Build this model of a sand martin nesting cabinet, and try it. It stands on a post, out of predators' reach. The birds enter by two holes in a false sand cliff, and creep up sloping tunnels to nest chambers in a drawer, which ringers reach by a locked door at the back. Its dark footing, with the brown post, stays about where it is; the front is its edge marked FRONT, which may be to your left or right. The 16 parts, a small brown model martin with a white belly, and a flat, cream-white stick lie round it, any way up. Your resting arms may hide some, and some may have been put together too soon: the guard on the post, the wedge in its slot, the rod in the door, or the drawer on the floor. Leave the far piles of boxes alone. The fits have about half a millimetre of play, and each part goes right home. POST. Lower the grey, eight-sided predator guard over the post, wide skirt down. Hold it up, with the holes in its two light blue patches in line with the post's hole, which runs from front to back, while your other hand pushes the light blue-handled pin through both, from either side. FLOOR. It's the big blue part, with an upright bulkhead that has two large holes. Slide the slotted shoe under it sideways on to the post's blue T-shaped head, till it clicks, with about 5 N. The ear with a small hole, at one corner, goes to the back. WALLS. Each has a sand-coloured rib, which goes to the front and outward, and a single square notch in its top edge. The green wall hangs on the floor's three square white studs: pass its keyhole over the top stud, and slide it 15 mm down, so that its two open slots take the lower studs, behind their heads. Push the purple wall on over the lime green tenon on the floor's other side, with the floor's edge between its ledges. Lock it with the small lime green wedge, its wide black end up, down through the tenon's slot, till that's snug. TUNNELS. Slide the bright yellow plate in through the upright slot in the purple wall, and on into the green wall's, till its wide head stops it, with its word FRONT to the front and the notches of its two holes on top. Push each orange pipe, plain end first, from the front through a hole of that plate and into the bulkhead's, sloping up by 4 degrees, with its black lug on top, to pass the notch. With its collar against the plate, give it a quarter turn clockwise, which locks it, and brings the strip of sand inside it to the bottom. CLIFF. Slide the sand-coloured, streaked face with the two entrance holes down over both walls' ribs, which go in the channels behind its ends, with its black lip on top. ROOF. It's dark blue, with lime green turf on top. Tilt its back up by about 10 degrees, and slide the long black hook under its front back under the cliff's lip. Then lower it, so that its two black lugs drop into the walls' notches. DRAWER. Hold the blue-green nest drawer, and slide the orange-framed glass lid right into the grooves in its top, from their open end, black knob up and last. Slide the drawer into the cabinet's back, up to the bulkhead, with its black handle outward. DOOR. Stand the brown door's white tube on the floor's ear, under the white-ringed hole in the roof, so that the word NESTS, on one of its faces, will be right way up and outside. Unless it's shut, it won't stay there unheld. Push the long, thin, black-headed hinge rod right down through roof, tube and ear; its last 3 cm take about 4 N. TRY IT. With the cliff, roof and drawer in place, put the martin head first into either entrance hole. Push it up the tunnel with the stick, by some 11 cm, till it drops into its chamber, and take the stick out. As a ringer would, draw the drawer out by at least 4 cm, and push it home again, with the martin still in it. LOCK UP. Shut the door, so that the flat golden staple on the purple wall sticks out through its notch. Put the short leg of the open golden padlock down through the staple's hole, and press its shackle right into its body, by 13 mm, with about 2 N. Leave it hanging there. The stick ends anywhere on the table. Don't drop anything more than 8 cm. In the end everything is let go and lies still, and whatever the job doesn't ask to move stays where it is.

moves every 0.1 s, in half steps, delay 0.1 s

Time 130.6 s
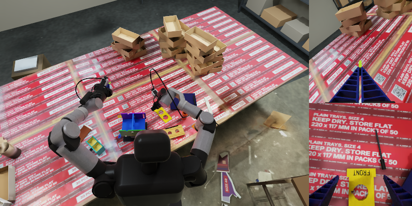C557 R499794437472587541581499559096e564732367 L415743452515539591590532471006e396683331

L543502483479494507494
L548516469472490502494
L544502477480496505494
L534506474478494502494
L547512463472488502494
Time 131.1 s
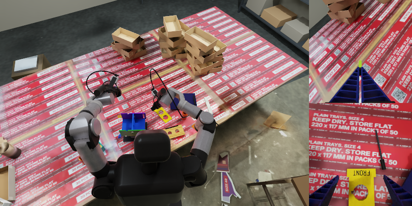C557 R498794437472587541581499559096e564732367 L428746445508561579592526470006e421672332

L538504477482494503494
L532502472480492503494
L541510457470484500494
L550504451468480504494
L548502451465476510494
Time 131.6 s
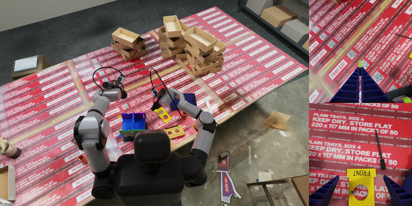C557 R498794437472587541581499559096e564732367 L438749436509576564594515469006e429671332

L545498453465472514494e502518528
L550494449463472507494e499524536
L548488451468478498494
L539490453470484492494
L535492452468482492494
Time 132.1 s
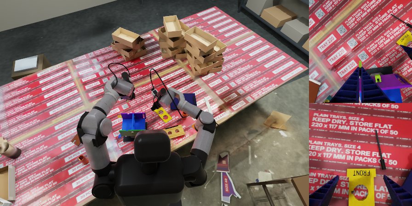C557 R498794437472587541581499559096e564732367 L448749422496593538598510485006e430675338

L535492452468482494494
L537498453468484492494
L535502456472484492494
L522502473482490495494
L515514485492498495494
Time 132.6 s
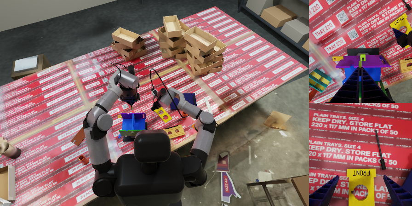C557 R498794437472587541581499559096e564732367 L456748410497599511600503499006e429685348

L505526490
L501528490498500500494
L498516494
L496514498
L496514498
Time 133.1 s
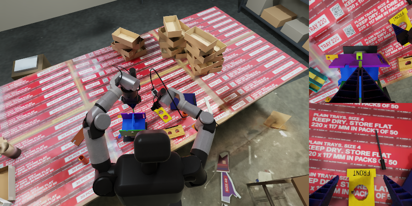C557 R498794437472587541581499559096e564732367 L457753408499600508600501500006e426687350

L496514496
L498512498e487510507
L498512498e487512509
L502512494
L500510498
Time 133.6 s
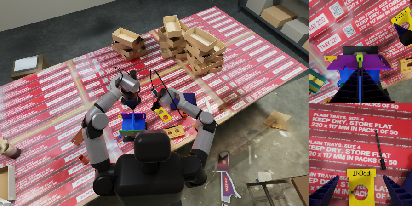C557 R498794437472587541581499559096e564732367 L457756408499600508600501500006e424688350

L498508500
L496504498
hold
hold
hold
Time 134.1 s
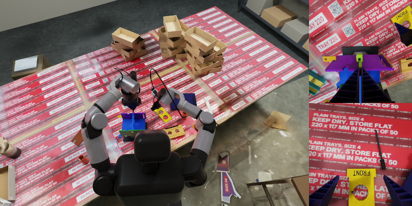C557 R498794437472587541581499559096e564732367 L457758408499600508600501500006e423688351

hold
L498504500
L496508502498498500494
L496510502
L498508500
L500508500
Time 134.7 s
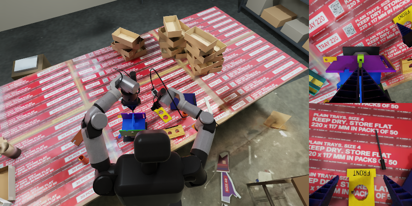C557 R498794437472587541581499559096e564732367 L456759408499600508600501501006e423689351

L500508500
L498508500e489512507
L500508500e487514507
L502508496
L502508496
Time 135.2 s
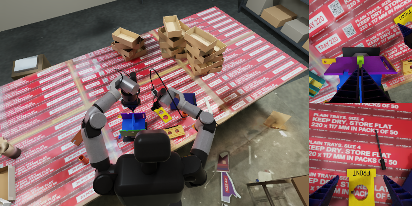C557 R498794437472587541581499559096e564732367 L456761408499600508600501501006e422691352

L500508498
L500510500
L500512500
L500508500
L500508498
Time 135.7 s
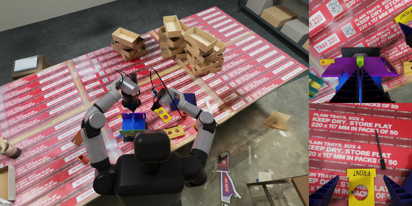C557 R498794437472587541581499559096e564732367 L457763408499600508600501501006e421691352

L498510498e490512505
L498512498e489514507
L502508498
L502508498
L502510498
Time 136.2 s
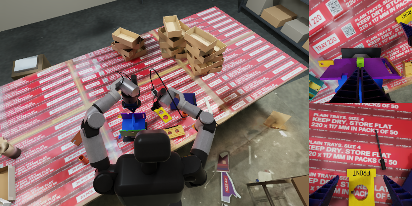C557 R498794437472587541581499559096e564732367 L456765408499600508600501501006e419693353

L500512498
L500508498
L498508498
L498508498
L500508496
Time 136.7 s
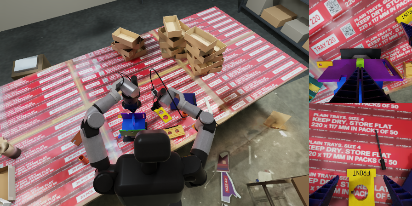C557 R498794437472587541581499559096e564732367 L457766408499600508600501501006e419694353

L500510496
L498512496e491514507
L498512496e491516507
L500500500500500500494
hold
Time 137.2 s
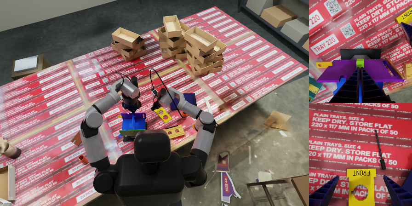C557 R498794437472587541581499559096e564732367 L457767408499600508600501501006e418695354

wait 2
L500504500498500500494
L500506498496500500494
L500508498
L500508498
L500510498
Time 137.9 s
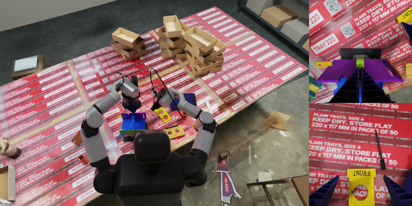C557 R498794437472587541581499559096e564732367 L457767408499600507600501501006e418695354

L500512498
L500500500
hold
hold
hold
hold
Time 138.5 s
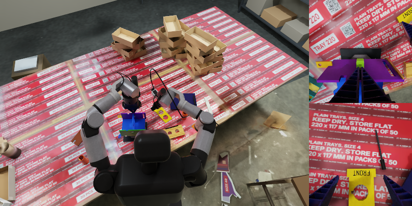C557 R498794437472587541581499559096e564732367 L457767408499600507600501501006e418695354

R498518504500500500490 L500502500502500500520
R495536508500500502490 L500502500502500500520
R497544508498500500495 L500482500500500500514
R499538508 L500462502
R498524506 L504456502
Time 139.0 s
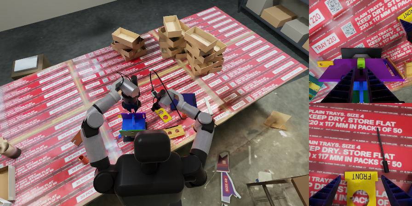C557 R497799439472587541581499559087e562734367 L456765408499600507600501501025e419695354

R500518502 L504464500
R500512502 L504472500
R500508502 L504484500
R500508502 L502486500
R500508502 L502484500
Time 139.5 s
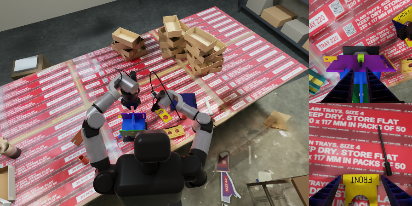C557 R497803440472587540581499558087e561736368 L456758408499600507600501502025e420693353

R500508500 L504484500
R500506500 L504486500
R500506500 L502488500
R500506502 L504488500
R500506502 L504488500
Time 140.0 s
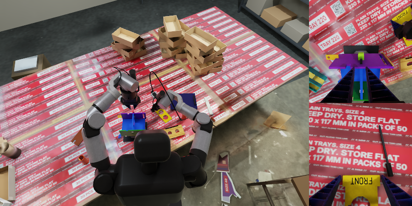C557 R497804440472587540581499558087e561737368 L456755408499600507600501502025e421692353

R500506500 L504490500
R500504500500500500460 L502494500
R500504500500500502460
R500502500500500502460
R502502498500500500460
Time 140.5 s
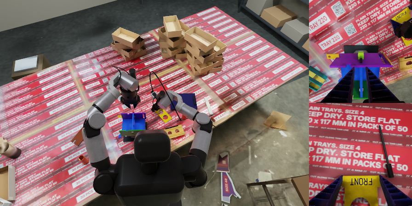C557 R497804440471587541581500558078e560737368 L456753408499600507600501502025e422692353

R502502498500500500460
hold
hold
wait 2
R502474500
R500446500
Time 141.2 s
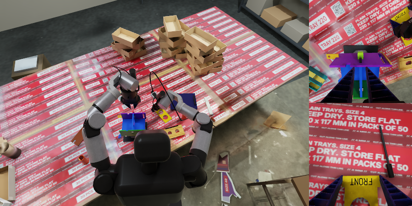C557 R497804440471587540581500558078e561736368 L456753408499600507600501501025e422692353

R489416511506502506490
R481408515509504513490
R471400520513510521490
R460392525516514527490
R456390529518516529490
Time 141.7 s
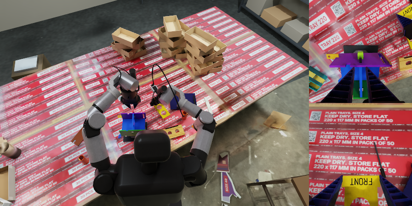C557 R493784443465581547585506553078e563730367 L456753408499600507600501501025e422692353

R458392527518516529490e502496500
R456400525516514531490e500504500
R455412519514514531490
R459424519514516531490
R459430519514514531490
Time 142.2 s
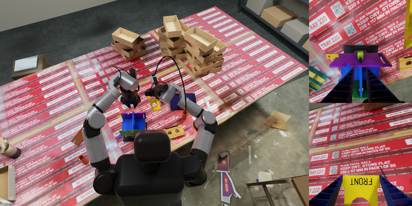C557 R484760450454562564588523540078e564729367 L456753408499600507600501501025e422692353

R459442519514514531490
R459452519514514531490
R459480517510512533490
R461502517508510535490
R463528515506506534490
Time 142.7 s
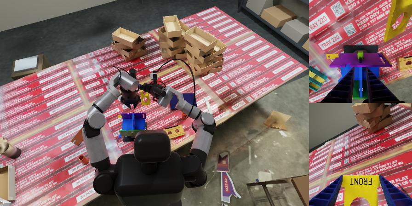C557 R474749456449540577583545531078e562735367 L456753408499600507600501501025e422692353

R461540513503502536490e483588489
R463550511499500538490e479590482
R469550512497498540490
R477546506493494536490
R484542499490490533490
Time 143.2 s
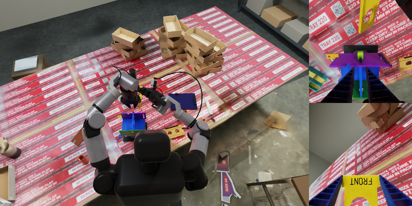C557 R465760459439520577564570532078e559753364 L456753408499600507600501501025e422692353

R494532494488488531490
R503530488486488531490
R511520489486488527490e532460506
R510510495493494516490
R504502494495494516490e515424521
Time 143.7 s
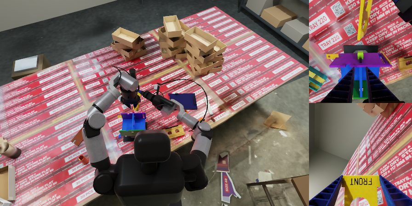C557 R463768456427511568539588527078e564753362 L456753408499600507600501501025e422692353

R508504495493494514490
R527500486491490517490
R542496479488490523490
R540496475488490523490
R534490476491492519490
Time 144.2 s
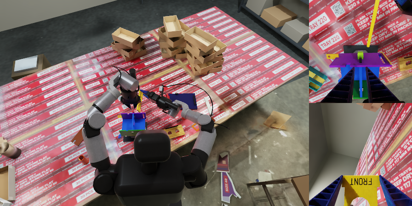C557 R470768452422503562518596519078e568739365 L456753408499600507600501501025e422692353

R525488482493494516490
R517490487495496512490
R511500487497496508490
R507504486498496506490
R507506488498498504490
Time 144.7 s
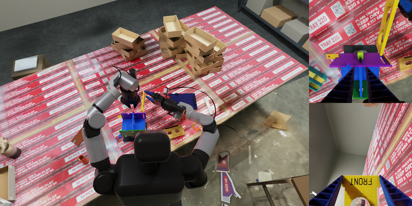C557 R475768448419497558506599514078e572738363 L456753408499600507600501501025e422692353

R507502490500498504490
R505500492500498504490
R505500492498500504490
R504500494500500504490
R503500492500498504490
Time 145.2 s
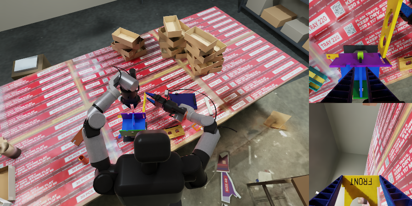C557 R477769446419495558503599512078e573739362 L456753408499600507600501501025e422692353

R500498496
hold
R498494500
R498494500
R498494500
R498496500
R498496500
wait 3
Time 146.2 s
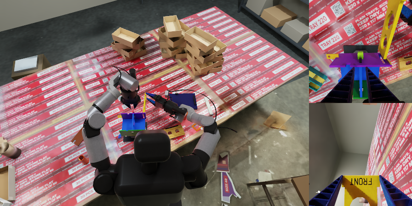C557 R477769445418494557501599512078e574740362 L456753408499600507600501501025e422692353

hold
R498498496
R499496492
R501498492
R500502494500498500490
R498504494
R498504496500498498490
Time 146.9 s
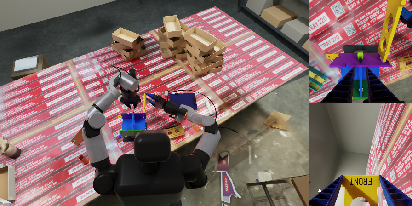C557 R477768444418494556501599512078e574739362 L456753408499600507600501501025e422692353

R496502494498496500490
R496502494
R498502496
R498500496500498498490
R498498496
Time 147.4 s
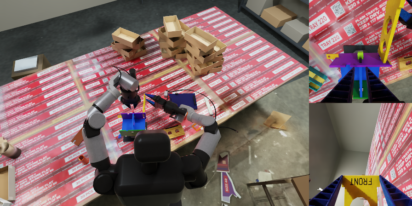C557 R476768442416494555501599512078e574739362 L456753408499600507600501501025e422692353

R498496498500498500490
R498496498500496500490
R498500498
R496504498498498500490
R496506496496498502490
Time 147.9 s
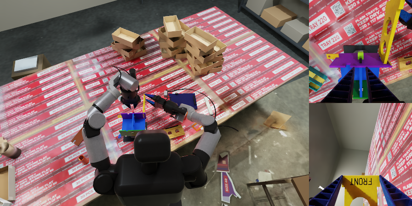C557 R475768442415495553501599511078e574738362 L456753408499600507600501501025e422692353

R496506494496498500490
R496506494496498500490
R496506494494498500490
R496506494
R496506494496498500490
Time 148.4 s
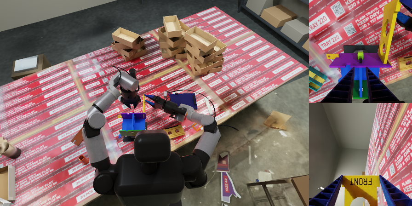C557 R475770441414497552501600507078e573737362 L456753408499600507600501501025e422692353

R497506492496498502490
R499506490496498502490
R499506490
R499508492496498500490
R499508492494498500490
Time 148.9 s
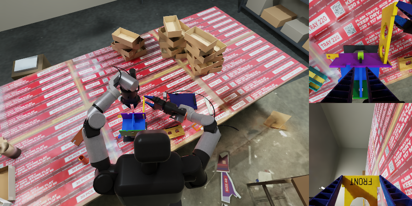C557 R474771439414498550500600504078e574737362 L456753408499600507600501501025e422692353

R499506492
R499506492496500500490
R499508492494498500490
R500506494
R502502496
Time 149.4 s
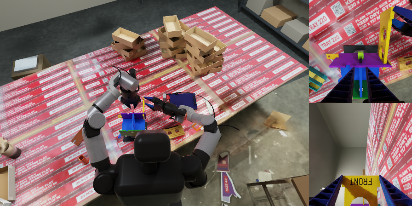C557 R473773437413501549501600500078e574737362 L456753408499600507600501501025e422692353

hold
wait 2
R501502480
R501502462
R499502452
R499502452
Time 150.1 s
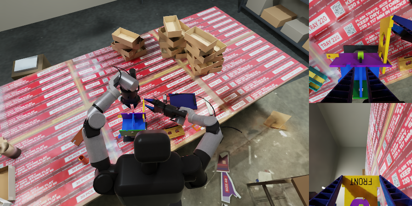C557 R474773432413501549501600500078e577737360 L456753408499600507600501501025e422692353

R499502452
R499502452
R499502456
R499502464
R500502470
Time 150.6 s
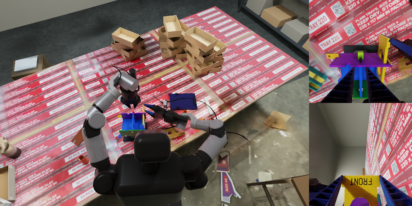C557 R474773420413500549501600500078e584738355 L456753408499600507600501501025e422692353

R501502484
R501502488
R501502486
R499502484
R499502488
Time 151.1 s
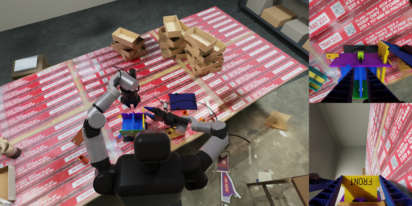C557 R474773416413500549501600500078e586739353 L456753408499600507600501501025e422692353

R501502488
R501502488e509510489
R501502488e509512491
R501502492
hold
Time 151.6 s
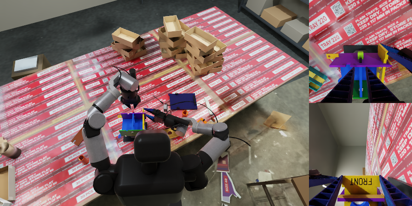C557 R474773413413500549500600500078e588740351 L456753408499600507600501501025e422692353

hold
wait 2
R500500496
R500500494
R501500492
R501500492
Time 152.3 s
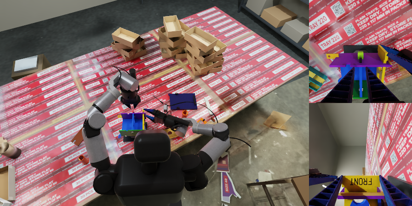C557 R474773412413501549501600500078e589740351 L456753408499600507600501501025e422692353

R501500492
R499500492
R499500492
R501500492
R501500492
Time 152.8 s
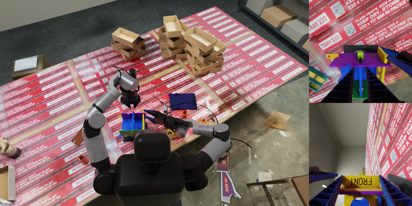C557 R474773410413501549501600500078e589741350 L456753408499600507600501501025e422692353

R501500492
R498500494
R498500496
R498502496
R498500496
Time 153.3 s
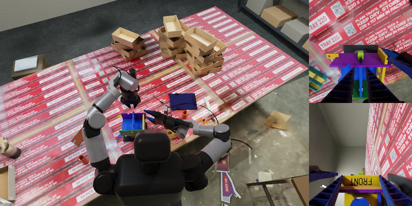C557 R474773409413501550501600500078e590741349 L456753408499600507600501501025e422691352

R498500496
R498500496
R498500496
R498500496
R498500496500500500515 L472488494501502508533
R498500496500500500515 L445478490503504516533
R498502496500500500513 L433472489505504520520
L456482493503502514500
R512500501 L457482491501502512500
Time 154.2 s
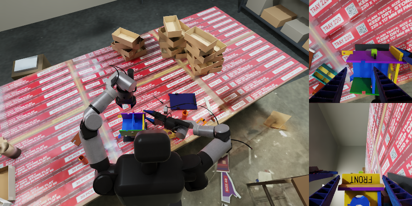C557 R474773408413501549501600500092e590741349 L447749406489599510599511500057e419688350

R522500498 L441478488499504516500
R526500496 L433472487499504518500e492474475
R516500495 L457482491499502512500e499476480
R522500504498500496470 L455480489499502512500
R530498508499502492470 L443476484497504516500
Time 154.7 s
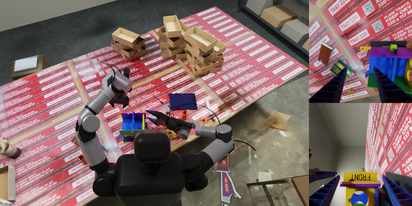C557 R479773408413502549502600499080e593738347 L433743403477597509597524496057e416684345

R535498512501502490483 L433472481497502518500
R522500506 L457482487499502510500
R509498519499502488500 L459482483494502506500
R500496530497504480500 L448476474488502505500e497484482
R498488534500504478500 L438472472488500505500e498480478
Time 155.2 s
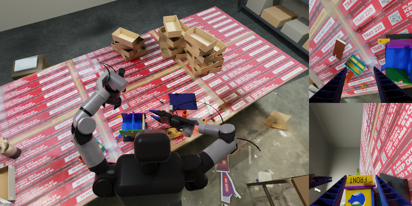C557 R484774412415511551511599497063e595732345 L420738399468595505594532492057e413682342

R497492520499502486500 L457480483494500506500
R499492516499502486500 L462484475490500499500
R501494518497502480500 L453482461482502495500
R500486522498502478500 L445480456478500492500
R499488514499500488500 L464486473488498497500
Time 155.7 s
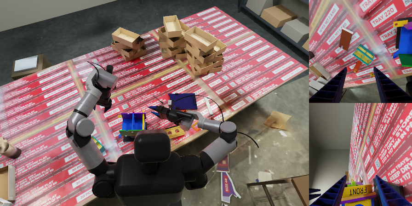C557 R484773417419528552529596493063e593727347 L408733390469595494594529485057e412679338

R503488512497500486500 L464492469488498497500
R507494513494500477500 L461498453479504490500
R505486514496498478500 L453496455478502492500
R509488511496498478500 L455500453478502492500
R510488507494498475500 L454504445477502488500
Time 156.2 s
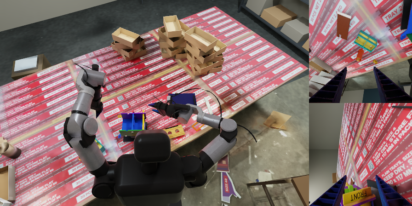C557 R486771420426544550545588489063e591720349 L399732380476595478596519478057e414676335

R508488505496498478500 L459504451481502491500
R510488505497498480500 L463512451483502491500
R516490503494498477500 L470524444479506486500
R516488503494498477500 L472528444479506486500
R518488503495496480500 L478534448485508487500
